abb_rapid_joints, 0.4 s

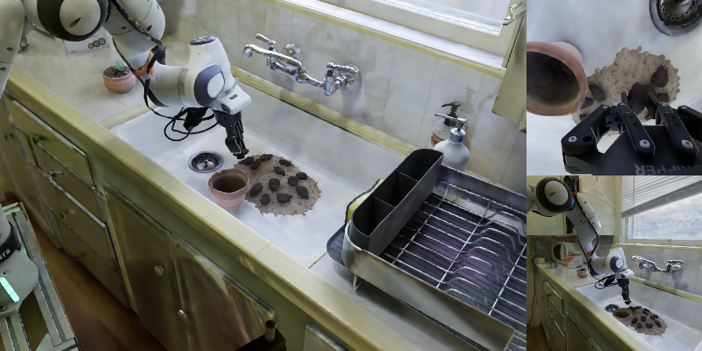R joints 10 36 1 -110 -24 156 70, 653 113 106, 21 -12 -97, 61 79 4, 29. Camera 91 -843 918, 43 64 -63, 83 -56 0
MoveAbsJ [9.6,35.5,1.0,-110.4,-24.3,156.1,70.1], vmax, fine, tool0;
g_MoveTo 28.6;

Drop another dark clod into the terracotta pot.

MoveAbsJ [3.6,21.8,2.8,-126.2,-23.1,156.8,64.1], vmax, fine, tool0;
g_MoveTo 0.0;
